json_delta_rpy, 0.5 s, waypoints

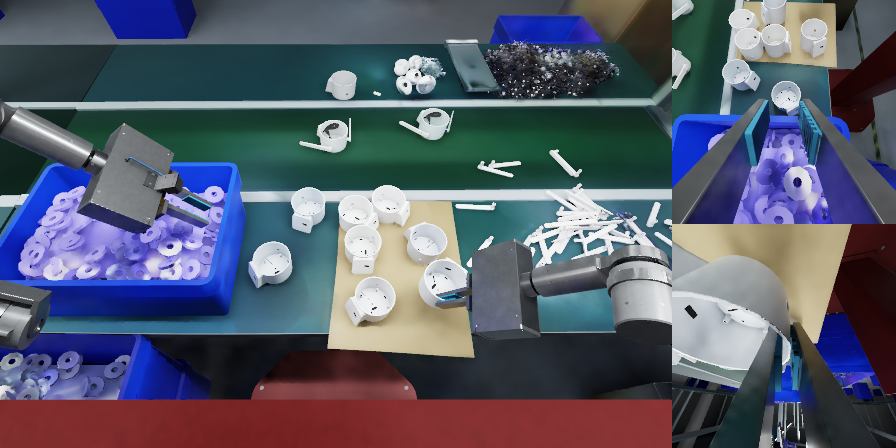R 261 -212 134, 14 49 -86, -98 20 -4, 6. L 382 242 254, 5 -57 -82, -100 -2 -4, 26. Base. Head 0 58. Camera 59 1 735, 53 0 -85, 0 -100 1

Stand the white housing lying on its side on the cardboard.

{"right": {"position": {"x": -3.5, "y": 0.5, "z": -66.8}, "rotation": {"roll": -0.3, "pitch": 0.5, "yaw": 0.2}, "grip": 0.00}, "left": {"position": {"x": 0.0, "y": -0.1, "z": 0.0}, "grip": 0.35}, "base": {"forward": 0.0, "left": -0.1, "turn_left": 0.0}, "head": {"pan": 0.0, "tilt": -0.2}}
